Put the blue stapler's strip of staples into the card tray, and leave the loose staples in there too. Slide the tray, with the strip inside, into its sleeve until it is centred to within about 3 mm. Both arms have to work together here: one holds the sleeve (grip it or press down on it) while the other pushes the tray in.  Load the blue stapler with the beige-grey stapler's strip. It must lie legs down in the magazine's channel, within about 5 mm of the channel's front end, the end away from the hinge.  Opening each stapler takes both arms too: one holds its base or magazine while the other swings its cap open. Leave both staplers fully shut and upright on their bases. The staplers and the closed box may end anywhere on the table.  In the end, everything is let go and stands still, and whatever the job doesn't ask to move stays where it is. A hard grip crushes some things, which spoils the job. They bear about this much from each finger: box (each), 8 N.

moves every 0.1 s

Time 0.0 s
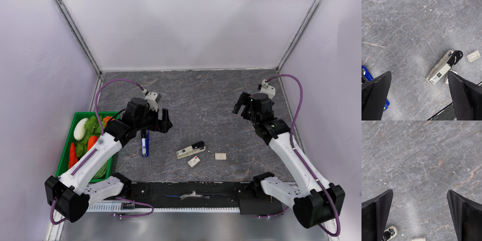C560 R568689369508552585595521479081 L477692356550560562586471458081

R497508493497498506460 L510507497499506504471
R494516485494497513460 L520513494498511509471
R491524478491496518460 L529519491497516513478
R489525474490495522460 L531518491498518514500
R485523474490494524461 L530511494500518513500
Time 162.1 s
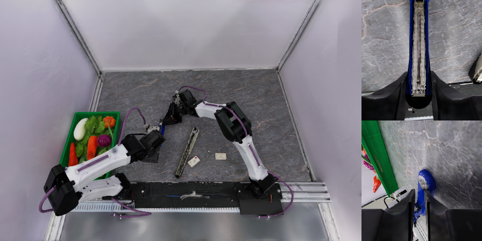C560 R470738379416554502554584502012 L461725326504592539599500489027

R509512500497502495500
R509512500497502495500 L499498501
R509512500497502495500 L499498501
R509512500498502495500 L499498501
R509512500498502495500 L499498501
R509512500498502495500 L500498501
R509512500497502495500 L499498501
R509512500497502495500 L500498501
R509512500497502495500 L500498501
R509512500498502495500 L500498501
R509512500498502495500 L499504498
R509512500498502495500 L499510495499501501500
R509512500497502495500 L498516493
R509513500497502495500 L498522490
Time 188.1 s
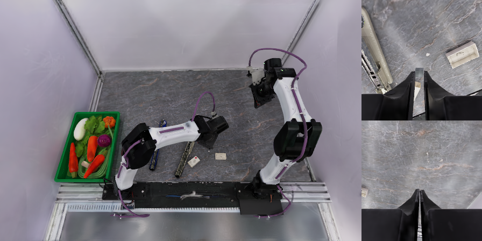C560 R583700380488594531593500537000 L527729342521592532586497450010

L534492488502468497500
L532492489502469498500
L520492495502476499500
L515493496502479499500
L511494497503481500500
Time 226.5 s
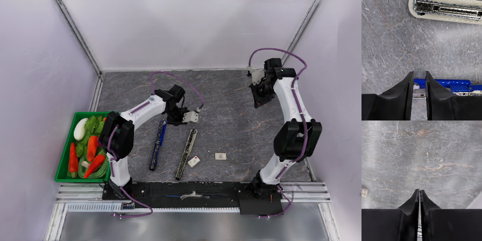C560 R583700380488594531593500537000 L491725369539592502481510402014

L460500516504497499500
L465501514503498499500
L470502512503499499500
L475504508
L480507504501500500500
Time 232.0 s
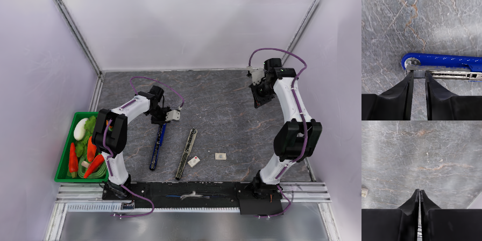C560 R583700380488594531593500537000 L472735376539592504488509401014

hold
L500500500500500500514
L500500499499500500505
L500497499
L499494497498500501495
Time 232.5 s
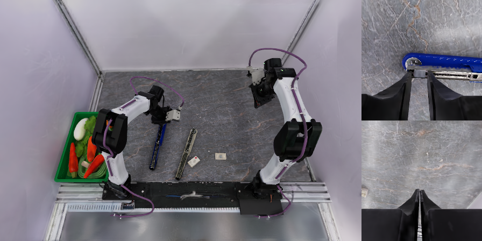C560 R583700380488594531593500537000 L472735376539592505488510401020

L499484497
L499474497
L499475497
L499478497
L499486499498500500520
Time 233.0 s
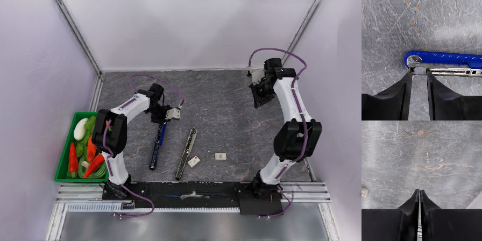C560 R583700380488594531593500537000 L472732377539592504488509401019

L500488502497500500520
L501489506497500500515
L502493507496500500500
L502496505494501501500
L502496504494501500500
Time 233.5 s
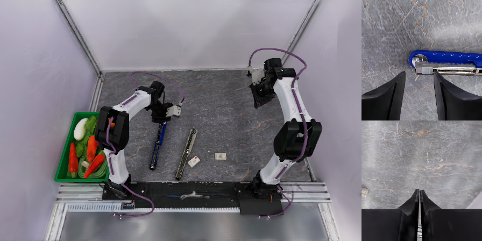C560 R583700380488594531593500537000 L472732379538592502488507401039

L501494502495501500500
L501492498496501499500
L501490496
L502490496
L502490497
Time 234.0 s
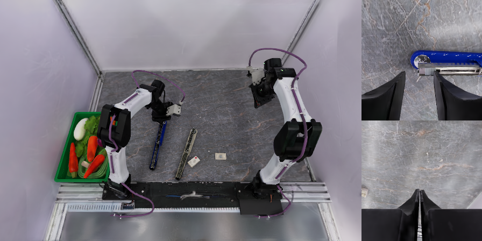C560 R583700380488594531593500537000 L472733380537593499488504401039

L502490497
L502491498
L501495498
L500497498
L500498499
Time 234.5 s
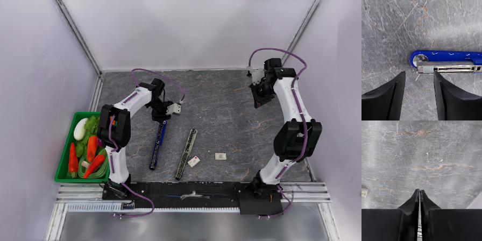C560 R583700380488594531593500537000 L473731380538592497487502401039

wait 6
L500502501
L500505500500500501500
L500508500
L499511499498500501500
L499514498
L500517498497500502500
L500516499
L500514500
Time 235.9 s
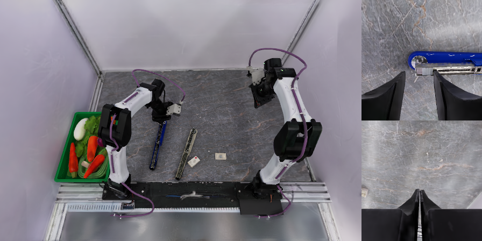C560 R583700380488594531593500537000 L473732379538592495487500401039

L500511501
L500508502
L500506502
L500506503
L501506505
L501506507
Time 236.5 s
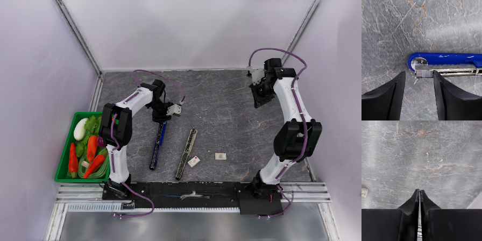C560 R583700380488594531593500537000 L473734380538593494487499401039

L501505508
L500504507
L500503507
L499503506
L499504505
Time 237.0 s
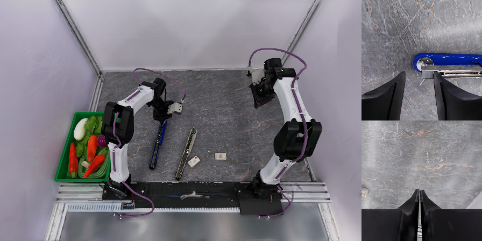C560 R583700380488594531593500537000 L474734382538592494487499401039

L499503503
L498500502
L498498501
L499495502
L499494503
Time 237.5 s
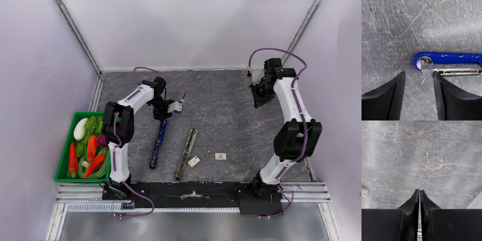C560 R583700380488594531593500537000 L474733383538592494487499401039

L498487503
L498481503
L497486500
L497494496
L496502492497500502500
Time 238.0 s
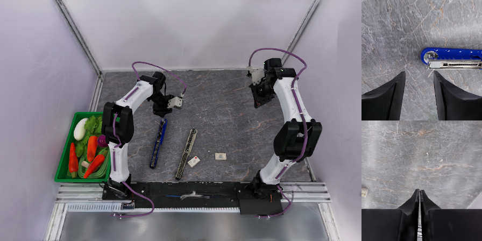C560 R583700380488594531593500537000 L474727386539592497487502401039

L496504493497500502500
L497504495
L497504495
L497503495
L498503496
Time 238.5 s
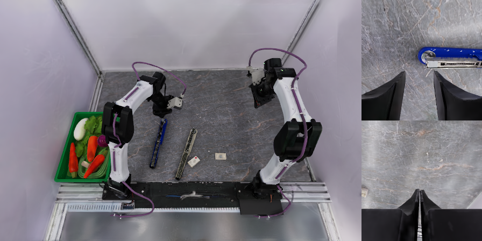C560 R583700380488594531593500537000 L474727385538592496487501401039

L498503497
L498503498
L498503498
L498503499
L498503499
L499502500
